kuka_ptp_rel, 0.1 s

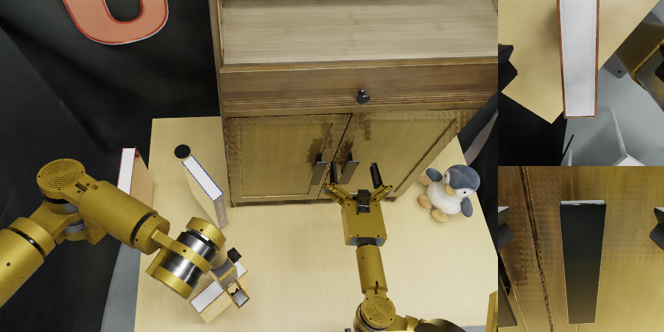R joints -103 76 41 -102 100 -69 -88, 460 -282 374, 98 -7 -21, -7 -100 0, 91. L joints 18 101 3 -97 -72 94 -72, 192 54 308, 1 -1 -100, -78 -63 0, 91. Camera 6 -2 1251, 46 -2 -89, -4 -100 0

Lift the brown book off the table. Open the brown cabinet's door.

L: PTP_REL {A1 2.80, A2 -0.73, A3 2.93, A4 1.94, A5 2.61, A6 -2.84, A7 0.93}
